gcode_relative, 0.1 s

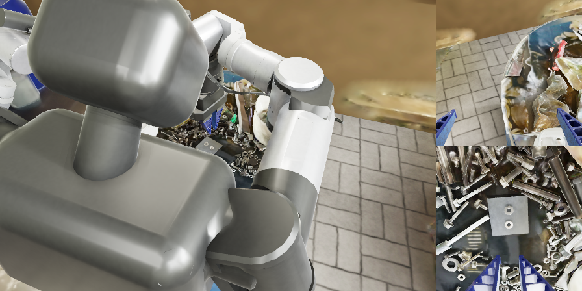R 400 12 88, 0 0 -100, 94 -34 0, 21. L 438 317 201, 78 -22 -58, -25 -97 3, 103. Camera -172 -220 773, 59 22 -78, 35 -94 0

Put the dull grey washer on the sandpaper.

T1 G91 G1 X0.3 Y-0.2 Z0.0 A0.0 B0.0 C0.0 S20.4
